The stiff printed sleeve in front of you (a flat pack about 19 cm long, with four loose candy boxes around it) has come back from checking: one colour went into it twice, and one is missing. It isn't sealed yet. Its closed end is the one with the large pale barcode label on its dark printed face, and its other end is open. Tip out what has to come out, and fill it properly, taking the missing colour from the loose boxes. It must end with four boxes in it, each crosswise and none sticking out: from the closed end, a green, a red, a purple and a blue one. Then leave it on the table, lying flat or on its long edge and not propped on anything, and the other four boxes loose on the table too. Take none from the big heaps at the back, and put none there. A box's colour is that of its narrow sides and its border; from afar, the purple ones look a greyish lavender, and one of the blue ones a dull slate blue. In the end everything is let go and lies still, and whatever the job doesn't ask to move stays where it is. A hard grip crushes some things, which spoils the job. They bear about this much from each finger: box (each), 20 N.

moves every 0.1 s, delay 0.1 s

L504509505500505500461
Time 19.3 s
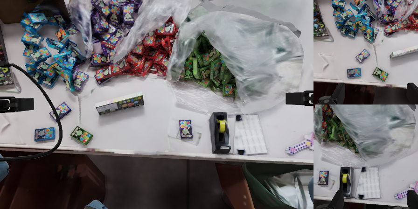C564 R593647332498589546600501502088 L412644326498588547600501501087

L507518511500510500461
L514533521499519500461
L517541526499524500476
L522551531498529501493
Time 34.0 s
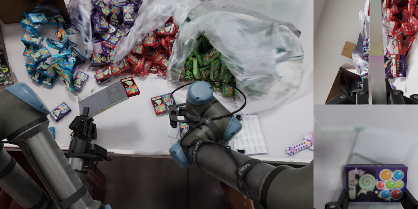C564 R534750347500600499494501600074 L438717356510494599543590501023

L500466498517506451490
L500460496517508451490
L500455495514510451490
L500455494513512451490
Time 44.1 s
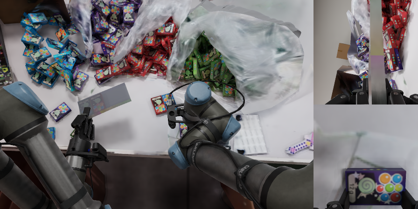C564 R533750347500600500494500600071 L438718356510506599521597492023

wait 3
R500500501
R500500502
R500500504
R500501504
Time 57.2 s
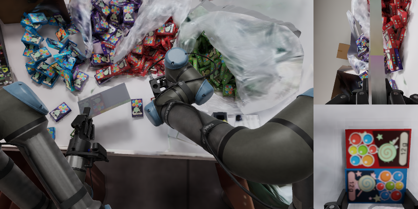C564 R518750378501600500468501595075 L438718356510506599521597492023

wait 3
R500498499
R500497498
R500497497
R500498497
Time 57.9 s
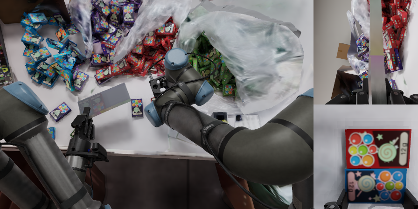C564 R518750378501600500468500595075 L438718356510506599521597492023

R500498498
R500498499
R499498500
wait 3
R499499501
R499499503
R499499504
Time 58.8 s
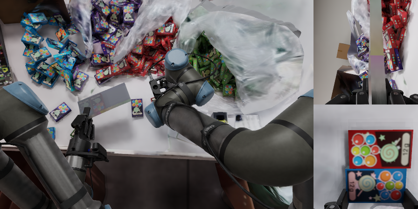C564 R518750378501600500468500595075 L438718356510506599521597492023

R499500504
R500502502
R500503501
R501503500
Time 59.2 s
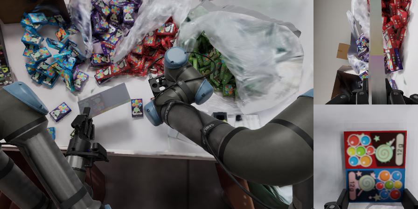C564 R517749379500600501468500595075 L438718356510506599521597492023

R501502500
hold
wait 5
R500500500500500500513 L492498499502500497490
R500499500500500500513 L483497498503500493490
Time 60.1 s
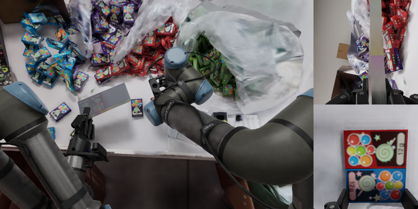C564 R517750379501600500468500595075 L438718356511505599521597492023

R500486500500500500513 L472495498504500489490
R500474500 L467495498505500487490
R487461498500503501500 L464494498505500486490
R473460495500506501500 L465494497506500486490
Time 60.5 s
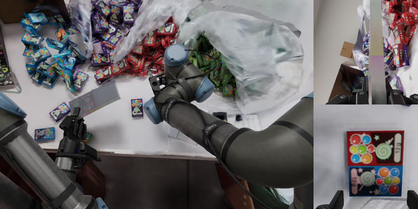C564 R517744379501600500469500595088 L429716355511499599534594497023

R454472491500509501500 L471494498504500488490
R446487488500510500500 L476494499504500490490
R441499487500511500500 L487496500502500494490
R442501487500511500500 L494498500
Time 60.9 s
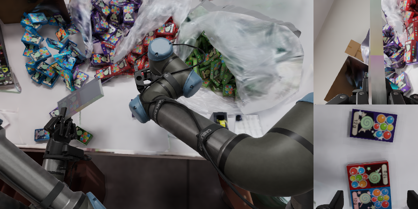C564 R501736376500600500479500598088 L418715355510492599548588502023

R450501489500509500500
R459501491500508500500
R478501495500504500500
R490500497
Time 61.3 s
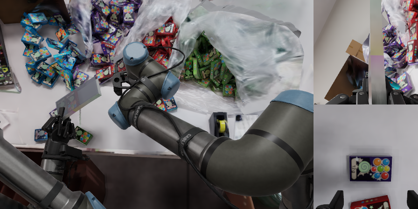C564 R485736372500600500490500600088 L418714355510492599549587502023

hold
hold
hold
R502509498
R504518496
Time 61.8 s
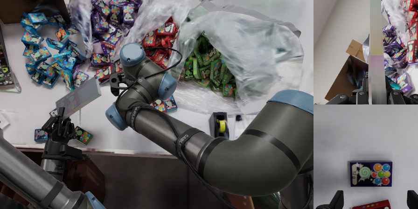C564 R483737372500600500491500600088 L418714355510491599549587503023

R504526496
R504528497
R502527498
R501525499
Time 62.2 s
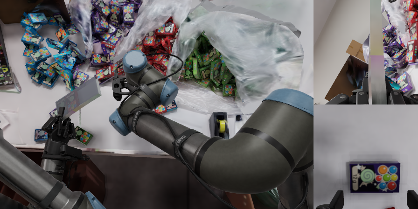C564 R484745371500600500491500600088 L418714355510491599549587503023

R500516499500500500488
R500508500500500500488
R501502499500500499488
hold
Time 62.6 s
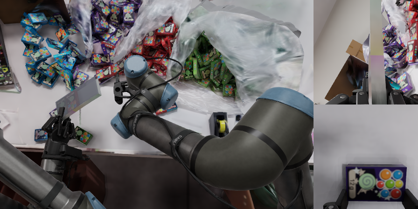C564 R485750371500600500491500600076 L418714355510491599549587503023

hold
hold
hold
R499500501500501500512
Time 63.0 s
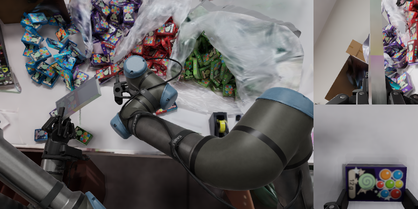C564 R485750371500600500491500600076 L418714355510491599549587503023

R500500500500500500512
R500500500500500500512
hold
hold
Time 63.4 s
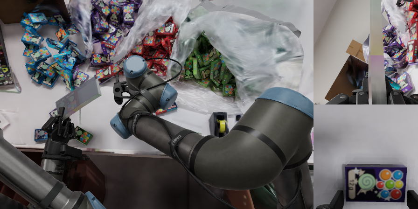C564 R485750371500600500491500600087 L418714355510491599549587503023

hold
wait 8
R500500500500500500487
R500500500500500500487
R500500500500500500487
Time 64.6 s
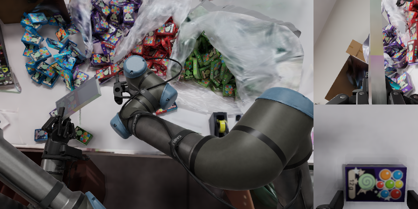C564 R485750371500600500491500600081 L418714355510491599549587503023

hold
hold
hold
R500500500500500500513
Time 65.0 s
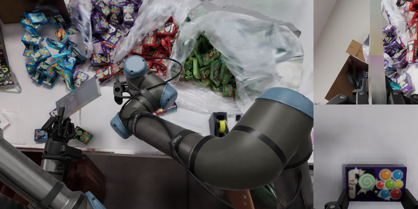C564 R485750371500600500491500600074 L418714355510491599549587503023

R500500500500500500513
R500500500500500500513
hold
hold
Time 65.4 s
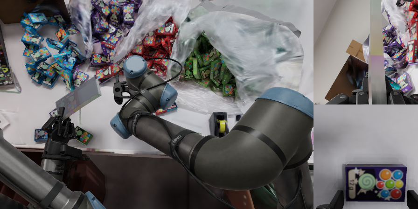C564 R485750371500600500491500600087 L418714355510491599549587503023

hold
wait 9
R500500500500500500486
R500500500500500500486
R500500500500500500486
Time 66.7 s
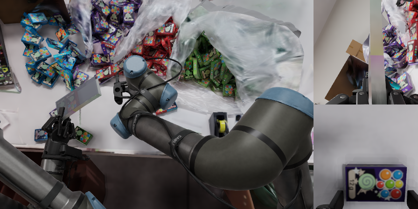C564 R485750371500600500491500600081 L418714355510491599549587503023

hold
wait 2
R500500499
R500500498
R500500497
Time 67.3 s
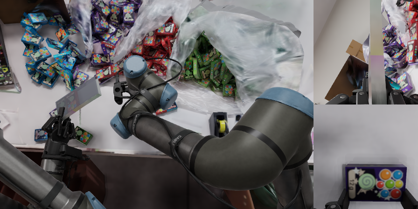C564 R485750370500600500491500600073 L418714355510491599549587503023

R500499497
hold
hold
hold
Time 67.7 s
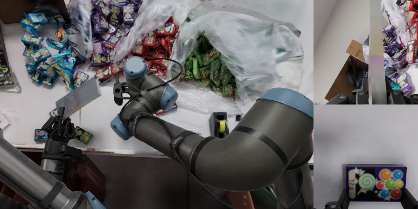C564 R485750370500600500491500600073 L418714355510491599549587503023

hold
R500500502
R500500503
R499500504
R500502504
R500502504
R501502503
